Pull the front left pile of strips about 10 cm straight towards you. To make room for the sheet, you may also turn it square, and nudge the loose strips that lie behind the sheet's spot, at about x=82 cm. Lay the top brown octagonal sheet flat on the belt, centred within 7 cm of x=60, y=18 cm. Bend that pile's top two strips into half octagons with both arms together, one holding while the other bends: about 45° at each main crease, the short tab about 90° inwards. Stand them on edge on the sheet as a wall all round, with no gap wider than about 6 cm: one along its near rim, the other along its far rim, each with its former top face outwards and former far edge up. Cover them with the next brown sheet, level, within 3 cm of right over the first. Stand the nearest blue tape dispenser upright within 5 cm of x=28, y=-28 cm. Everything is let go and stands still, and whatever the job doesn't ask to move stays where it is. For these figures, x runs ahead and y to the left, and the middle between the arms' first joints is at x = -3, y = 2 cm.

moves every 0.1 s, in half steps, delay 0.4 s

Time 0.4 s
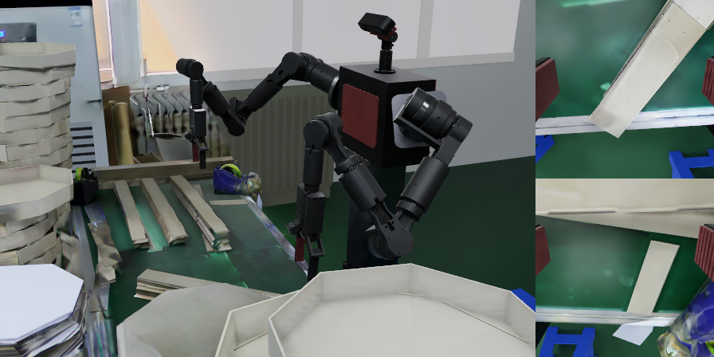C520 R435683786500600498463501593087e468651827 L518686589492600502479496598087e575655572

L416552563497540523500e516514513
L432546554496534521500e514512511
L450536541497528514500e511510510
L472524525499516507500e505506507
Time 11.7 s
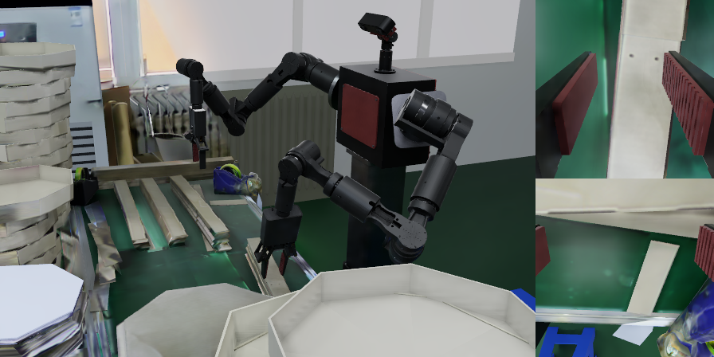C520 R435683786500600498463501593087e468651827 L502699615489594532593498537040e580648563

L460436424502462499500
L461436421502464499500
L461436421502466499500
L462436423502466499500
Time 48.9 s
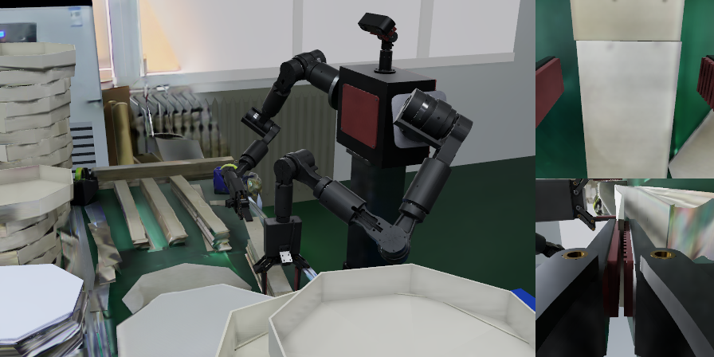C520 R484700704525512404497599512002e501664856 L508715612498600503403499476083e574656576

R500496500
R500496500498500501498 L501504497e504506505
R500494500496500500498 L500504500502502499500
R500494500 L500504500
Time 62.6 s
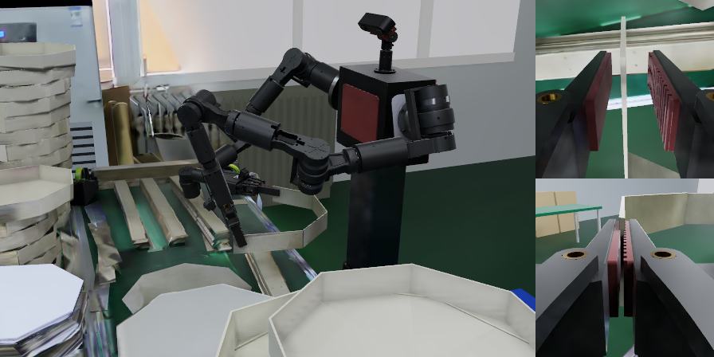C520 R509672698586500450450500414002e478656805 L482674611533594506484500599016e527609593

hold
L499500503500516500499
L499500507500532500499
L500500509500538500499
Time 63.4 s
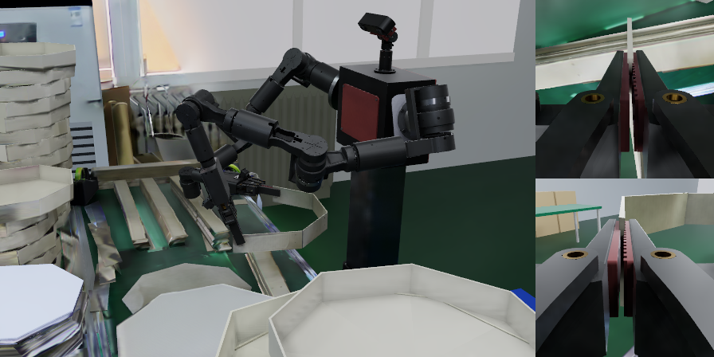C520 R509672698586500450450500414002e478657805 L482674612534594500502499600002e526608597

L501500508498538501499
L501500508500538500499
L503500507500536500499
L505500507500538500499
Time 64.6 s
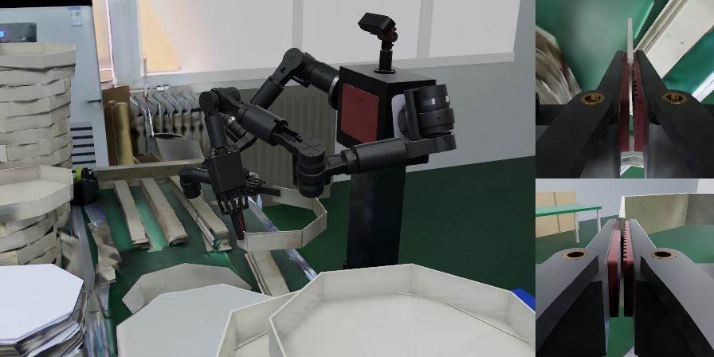C520 R509672698586500450450500414002e478657805 L483673617522594475576500566002e526612599

L508500503500538500498
L507502501500536500499
L507502501501536502499
L506500499499536503499
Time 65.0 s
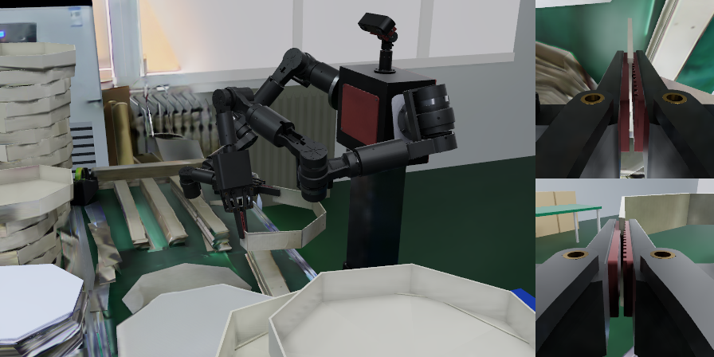C520 R509672698586500450450500414002e478657805 L484673618514594470591500542002e527613596

L506500499498536501499
R500500500502498499540 L504500500500520500499
R500500500502498499540
R500498500498500501534
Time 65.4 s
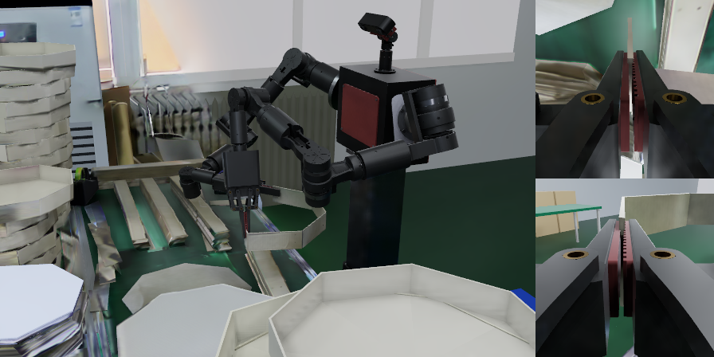C520 R509672698586500450450500414002e478657805 L485673618505594467599500516002e529615593

R500498500498500501514
hold
hold
hold
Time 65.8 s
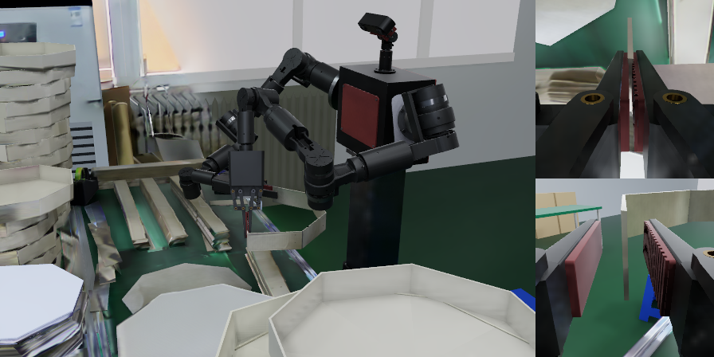C520 R509673698587500450450501414040e478657805 L486673618502594466600500507002e530615591

hold
L500488500
L500476500
L502474499
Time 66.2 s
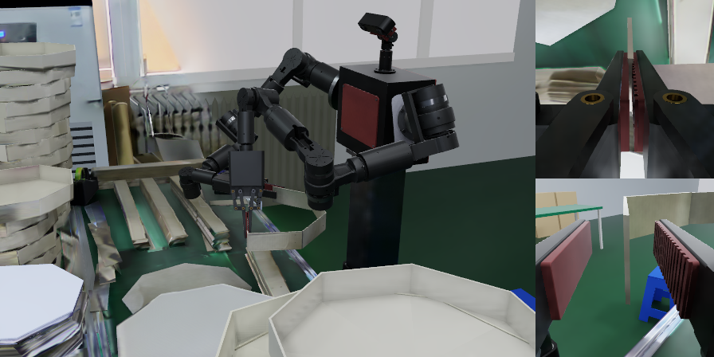C520 R509673698587500450450501413041e478657805 L486673618502594466600500507002e530615591

L500474500
L500476500
L500480500
L498482501
L498482501
L498484501500498500499
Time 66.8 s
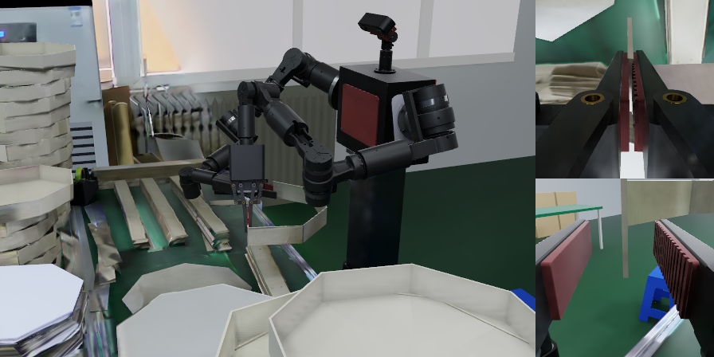C520 R509673698587500450450501414041e478657805 L486668618502594466600500507002e529613591

L501486502
L501486502
L498488501
L498490501500498500498
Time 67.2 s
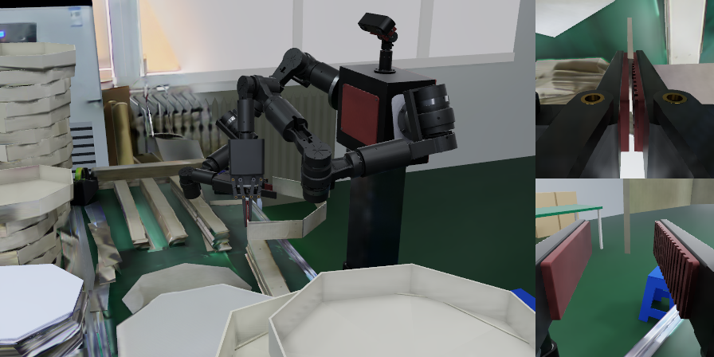C520 R509673698586500450450501414041e478657805 L486665618502594466600500508002e529611592

L501490502
L501490502
L499492503
L500494500
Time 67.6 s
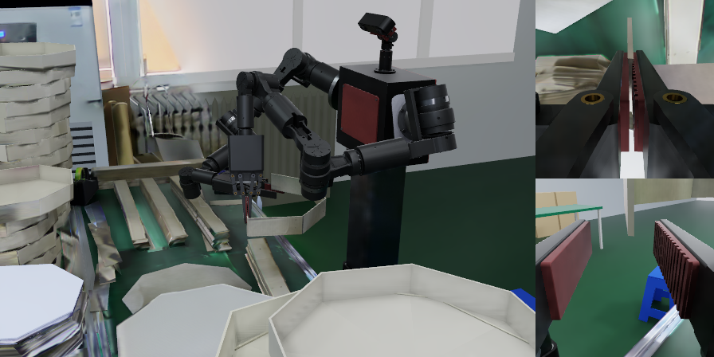C520 R509673698586500450450501414041e478657805 L486662618503594466600500509002e528609592

L500494500
L500494500
L500494500500498500498
L500496500
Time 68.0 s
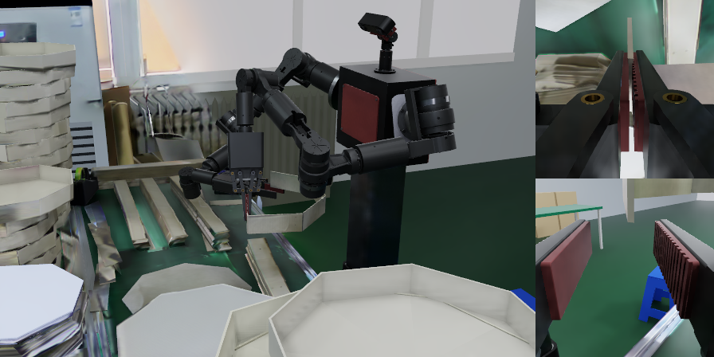C520 R509673698586500450450501414041e478657805 L486660618503594466600500509002e528608593

L500496500
L501494502
L501494502
L498494501
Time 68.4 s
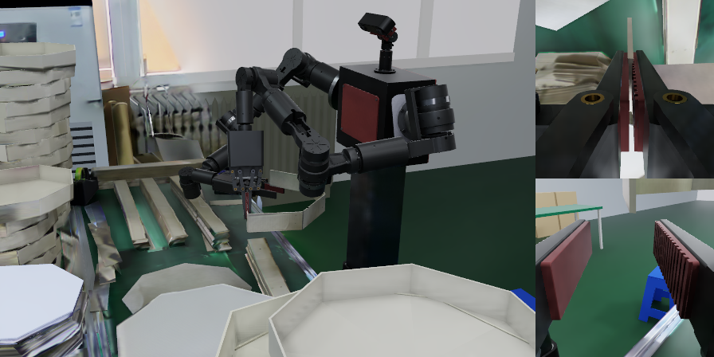C520 R509673698586500450450501414041e478657805 L486659618503594466599500510002e527608593

L500496500e500486496
L500496500e500486496
L499494498
L500496500
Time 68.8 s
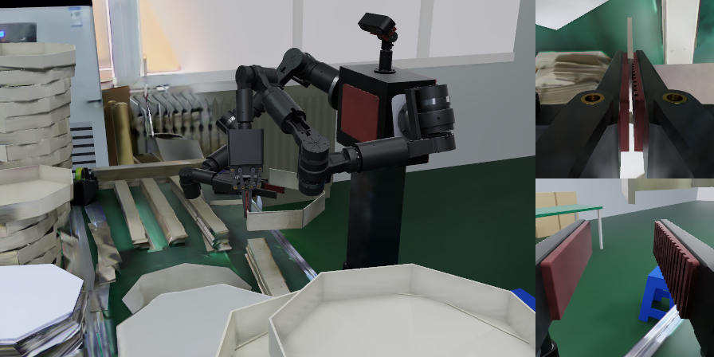C520 R509673698586500450450501414041e478657805 L486658618503594466599500510002e527607593

hold
hold
hold
hold
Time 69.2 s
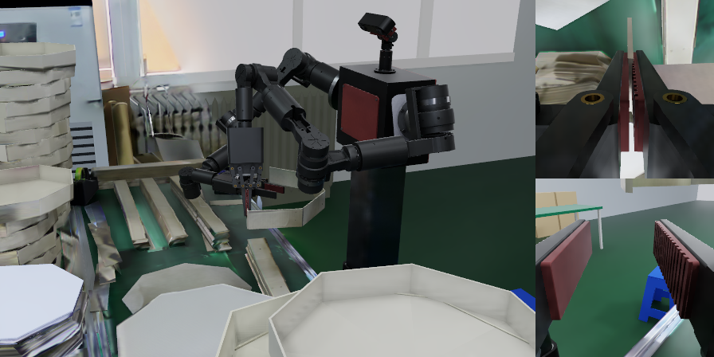C520 R509673698586500450450501414041e478657805 L486657619503594466600500510002e527605594

R493510505510504498500 L501500513500488500498
R489520509517510495500 L503500523500476500498
R489522509516510497500 L502500525500480500498
R490522511515510495500 L502500525500480500499
R489522509517510495500 L502500530500474500498
R489522509517510495500 L502500530500474500498
R489522509517510495500 L502500530500474500499
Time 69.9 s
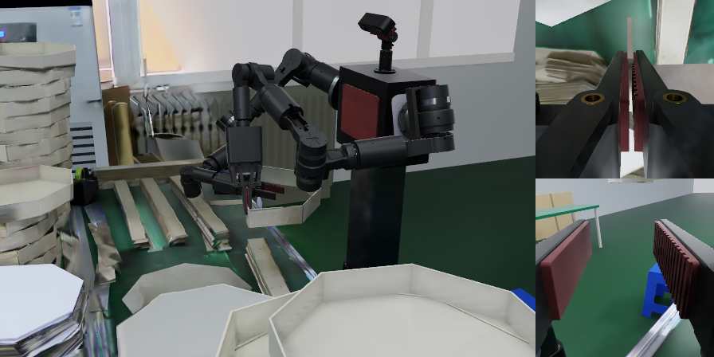C520 R508676699584502446446510416041e478658809 L486657622507594467597501522002e526605597

R489524509518510492500 L502500530501472497498
R489522509517510493500 L501502528501476497498
R489522509517512493500 L501502528500474500498
R489522509517512493500 L500502530500472500498e494484522
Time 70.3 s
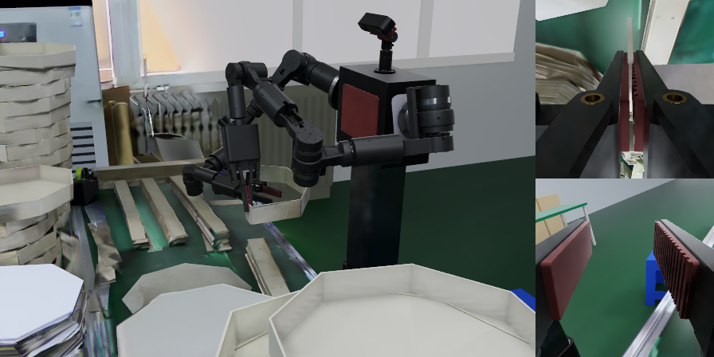C520 R506679700581506442442521421041e479659816 L487657626512594468592501539002e524604602

R490520507515510494500 L499502527500476500498e495484519
R490520507517512493500 L498502525500474500498
R490522507518514492500 L499502527500470500498
R492520508515510494500 L498502525500476500498
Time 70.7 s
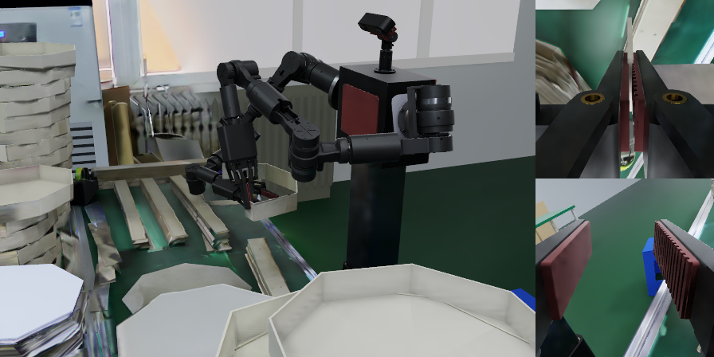C520 R503684702576510436437535431041e480660824 L487658633520594473581500559002e522603608

R492520506516510491500 L498502525502476499498
R489522505519514488500 L497504528502470499498
R492518506514512492500 L497504523500476500499
R492520506514512492500 L495504524500476500498
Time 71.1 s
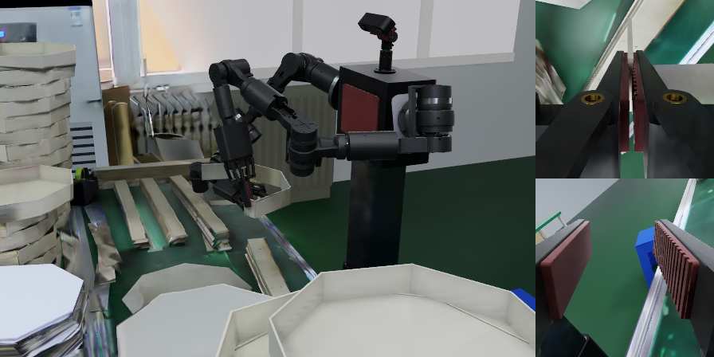C520 R501688703571513431434546441041e481661830 L487658638524594476568501573002e521601612

R489522505517514488500 L494506527500470500498
R492520506514512492500 L496506521500476500498
R491518504514512492500 L494506522502476499499
R490520502517514488500 L493506525502468499498
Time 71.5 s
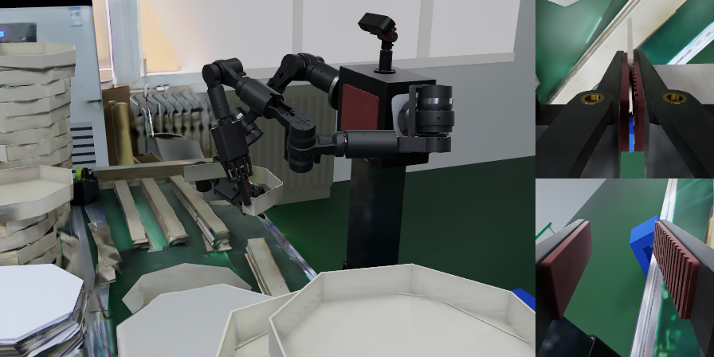C520 R499692704566517427433558453041e483661836 L486659642529594482552501585002e521600616

R493518503513512490500 L495506519500476500498
R493518503510512489500 L494506520500476500498
R491520504513514484500 L491510526500468500498
R493516503510512487500 L493508518500478500499
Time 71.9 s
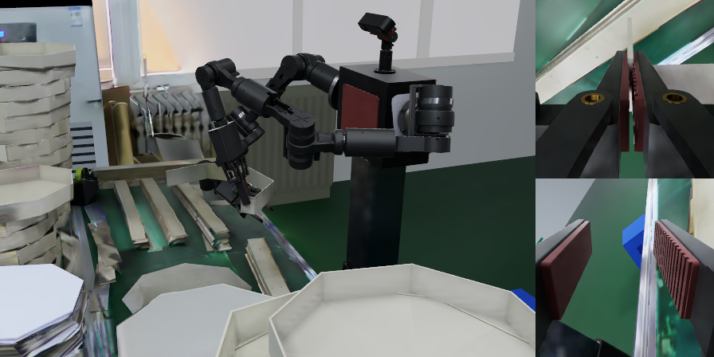C520 R497695704561519423434566465041e485661840 L485660647531594488536500593002e520599619

R493516503510512487500 L493508518502478499498
R492518501510516483500 L490510522500468500499
R494516501508512488500 L492508517500476500499
R494516501509512485500 L490508517502478499499
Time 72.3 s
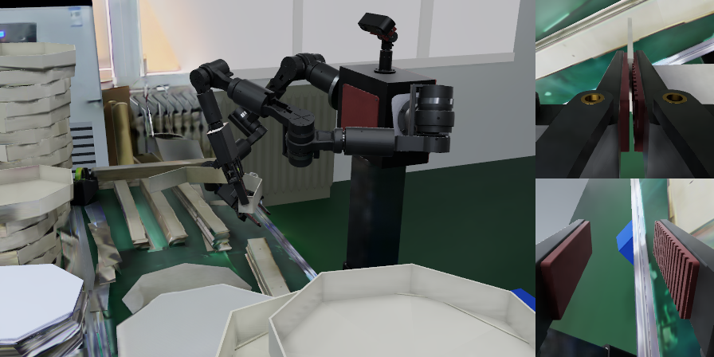C520 R495699705555521419438575478041e487661845 L483662651533594495515500599002e520599622

R489518500510514483500 L487512521500470500498
R492514501508512488500 L489510516500476500498
R494514502507512486500 L489510516502476499499
R494516501509514481500 L486514519500468500498
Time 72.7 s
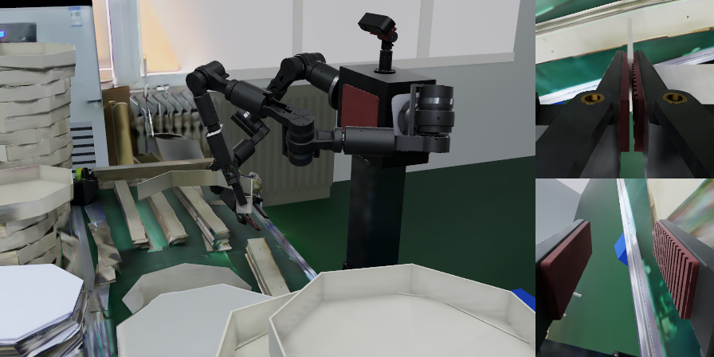C520 R494703706549522416445583490041e490662848 L481664655534594501496500600002e520598623

R494514501507512486500 L489512514500476500498
R493514499507512486500 L489512514500478500498
R493516499507516482500 L486514517500472500498
R493514499507512486500 L489514514503476501498
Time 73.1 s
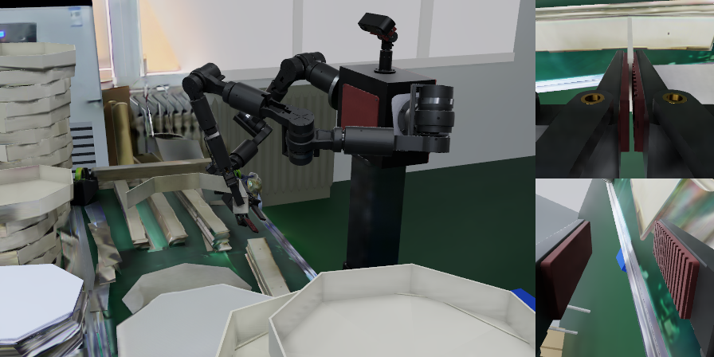C520 R491706705543522412455589500041e493663850 L478666659532594509474500597002e520599623

R496512500506512484500 L486514513503476501498
R493512499505514482500 L483516512500472500498
R495512498506512484500 L485514511500476500498
R495512498506512484500 L485516511500476500498
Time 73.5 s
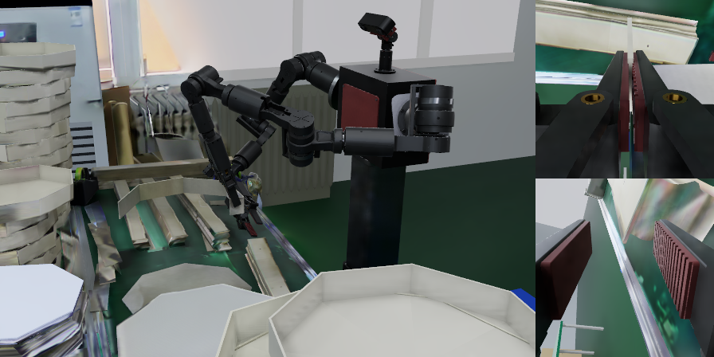C520 R490709705537522410464593507041e496663852 L476668662531594514459500591002e520600622

R493512499505514482500 L483518512500472500498
R495510498504514485500 L485518511500476500498
R495508498504512485500 L485518511500476500498
R495508498504512483500 L481518511500474500498
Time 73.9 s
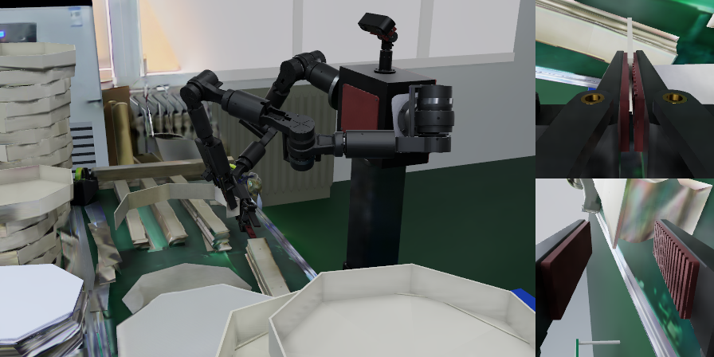C520 R488711705531522407477596515041e499664854 L473671665527594520441500580002e521603620

R493508499504512483500 L482518510503476501498
R497504499502508490500 L482520508501474502499
L481522506500474500499
L482520508500476500499
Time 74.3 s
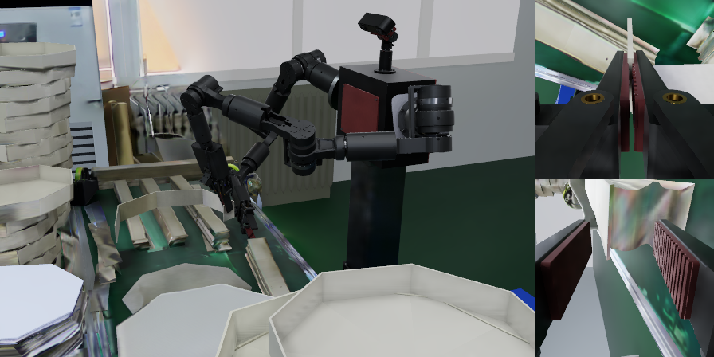C520 R487713704525522406488597519041e502665855 L470674667523594524428500569002e521605618

L482520508500476500498
L481522506500476500498
L481522506500474500498
L486514504501484502498
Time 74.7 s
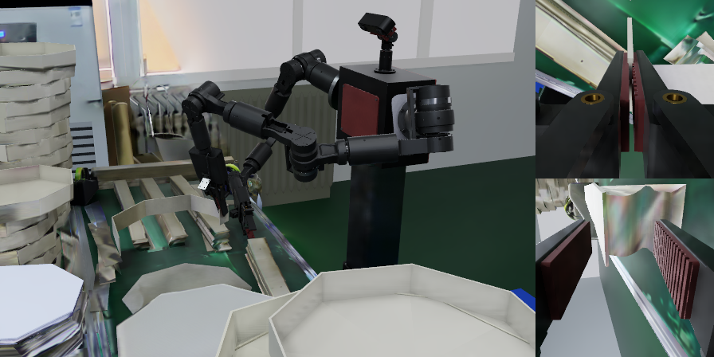C520 R487713704522521405495598521041e504665856 L466678669518594529416500554002e522609615

L486514504501486502499
L482518504500480500498
L480522504500478500498
L486518504500484500498
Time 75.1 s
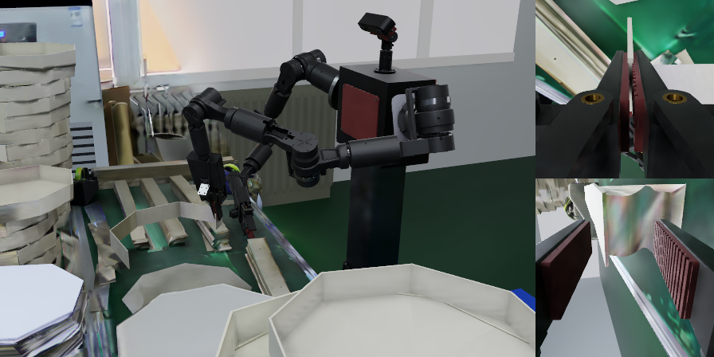C520 R487713704522521405495598521041e504665856 L462682670513594532408500538002e523612613

L486518504500484500498
L482518504500480500498
L480522504500478500498
L484518503500482500498
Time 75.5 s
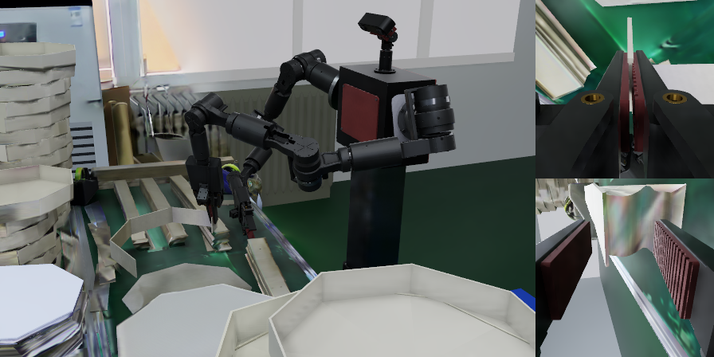C520 R487713704522521405495598521041e504665856 L458686671508594533403499525002e524614612

L484518503500482500498
L482520504500480500498e507522501
L481524502501480502498e507522501
L483522505501482502498
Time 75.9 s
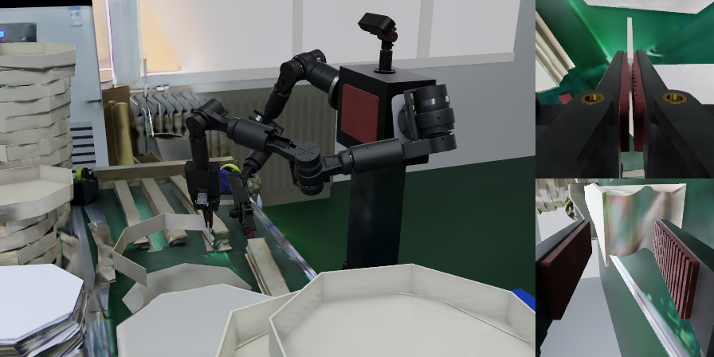C520 R487713704522521405495598521041e504665856 L454690672503594534400500509002e525617611

L484522503500482500498
L481522502500482500499
L481522502500482500499
L483520501500482500498
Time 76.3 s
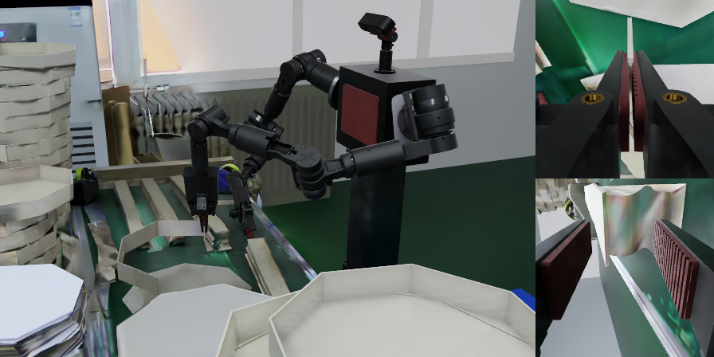C520 R487713704522521405495598521041e504665856 L450694672497594535400499494002e526620611

L489514500500488500498
L489514500500490500498
L487514501500490500498
L487514501500490500498
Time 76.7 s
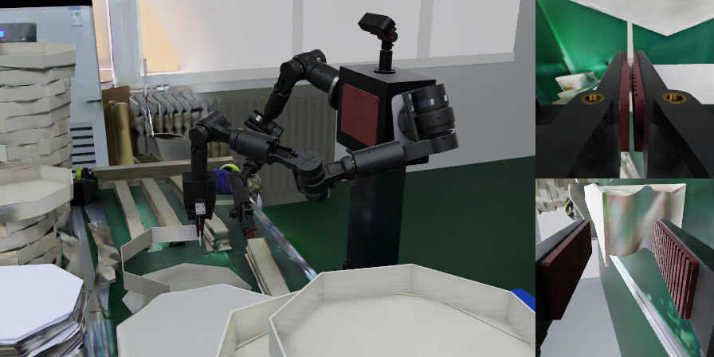C520 R487713704522521405495598521041e504665856 L447697673493594534402499482002e526622611

L489514500500490500498
L491514500500490500498
L491512500498490501499
L492510501498492501499
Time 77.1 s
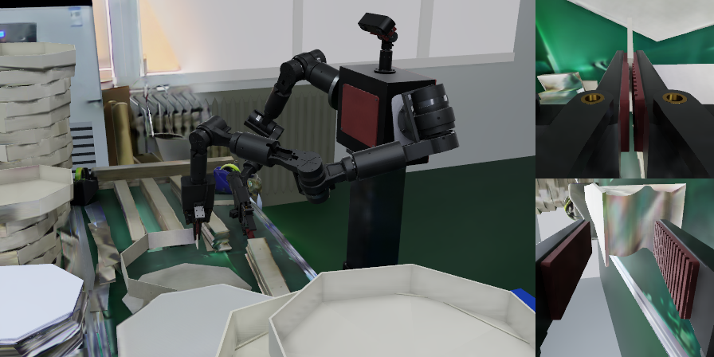C520 R487713704522521405495598521041e504665856 L444700673490594534404500473002e527624612

L494508501500494500498
L496506500
L496506500500496500499
L494506501500494500498
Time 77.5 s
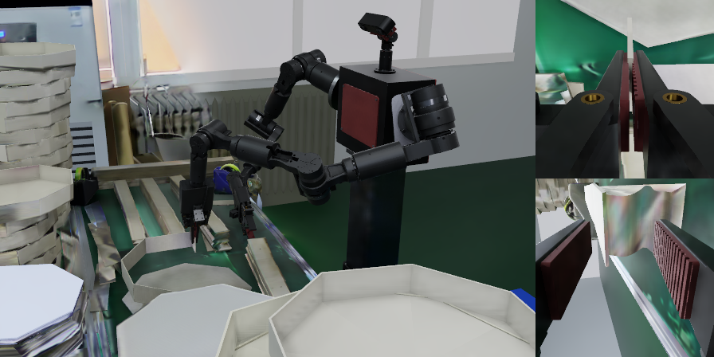C520 R487713704522521405495598521041e504665856 L442703673487594532406499466002e527625612

L494506501
L496506500500496500498
L496506500
L496504500500496500498
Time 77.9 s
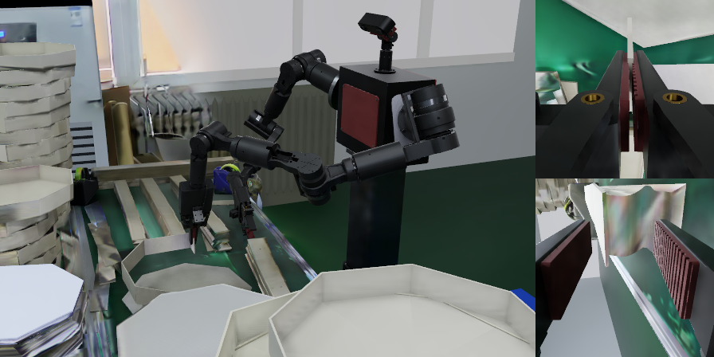C520 R487713704522521405495598521041e504665856 L441704673486594532407499463002e527625613

L497504499
L497504499500498500498
L496504500500496500499
L496504502
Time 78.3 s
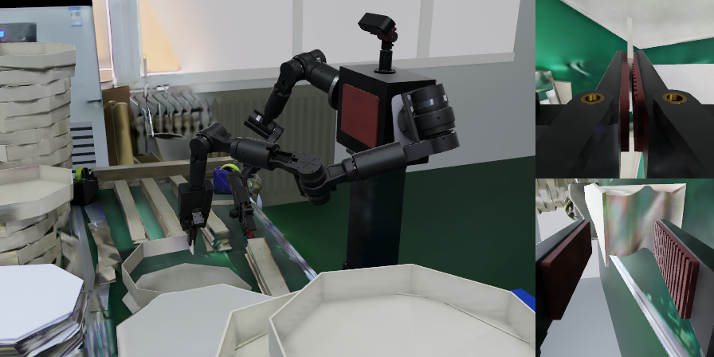C520 R487713704522521405495598521041e504665856 L440705673486594532408500460002e527625614

L498504501
L497504499500496500498
L496504500
L496504500
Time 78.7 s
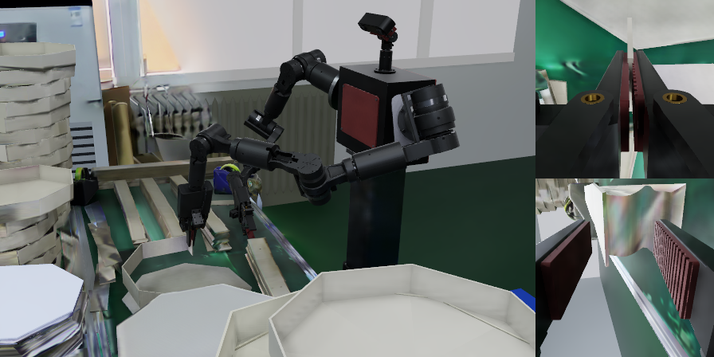C520 R487713704522521405495598521041e504665856 L439705673485594532409500458002e527625614

L496504502498498501498
L497504499
hold
hold
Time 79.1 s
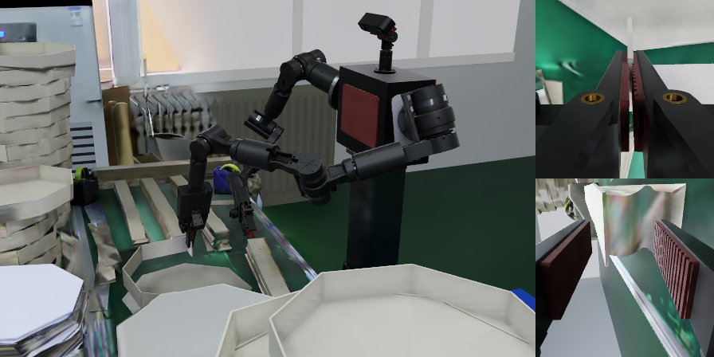C520 R487713704522521405495598521041e504665856 L439707672485594532410500456002e527626614

hold
hold
L506504498500506500498
L513508494500512500498
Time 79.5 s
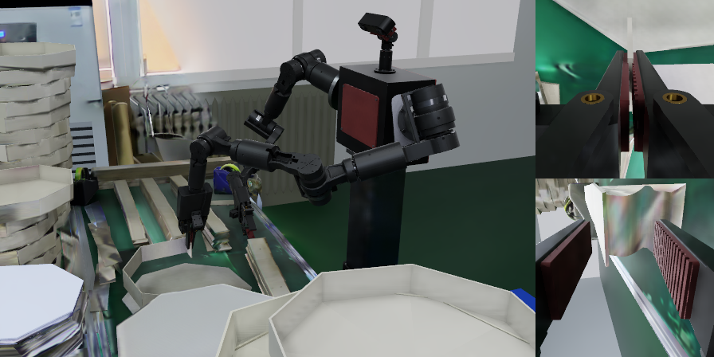C520 R487713704522521405495598521041e504665856 L438707672484594531410500456002e527626615

L509518496502508499498
L504526498
L502528499
L501528502
L500530500
L500528500
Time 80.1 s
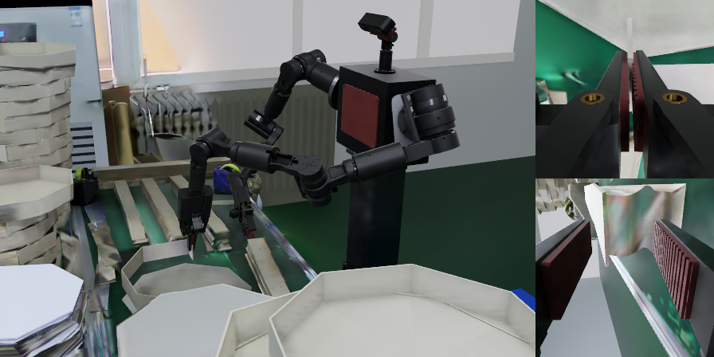C520 R487713704522521405495598521041e504665856 L439710672486594532408499461002e528627615

L502520499
L502514499
L500506500
hold
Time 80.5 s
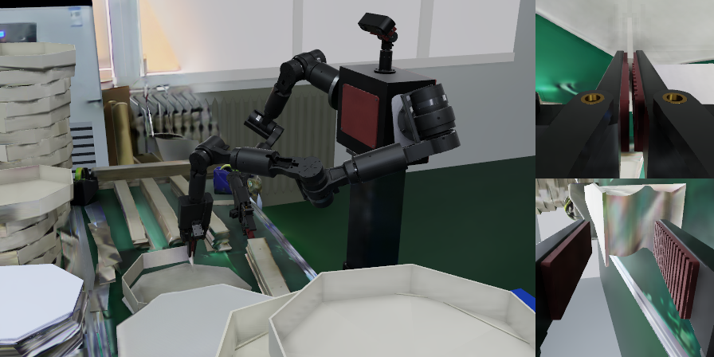C520 R487713704522521405495598521041e504665856 L439716672486594532408500461002e528628616

L500500500500500500514
L500500500500500500513
L500500500500500500511
hold
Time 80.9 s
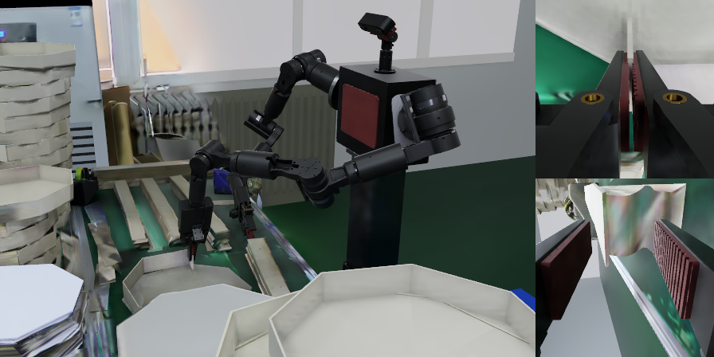C520 R487713704522521405495598521041e504665856 L440717672486594532408500460002e528629617

hold
hold
hold
L500456500
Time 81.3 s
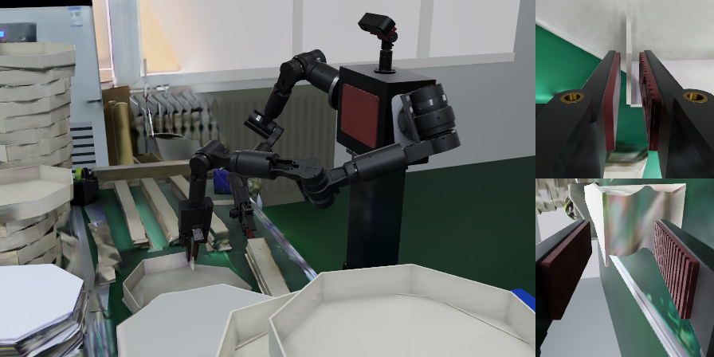C520 R487713704522521405495598521041e504665856 L440717672486594532408500460013e528628616

L500412500
L519416479494512492540
L538438457488524481540
L544448450476520484540
L544446455468514492521
L545450452464512498509
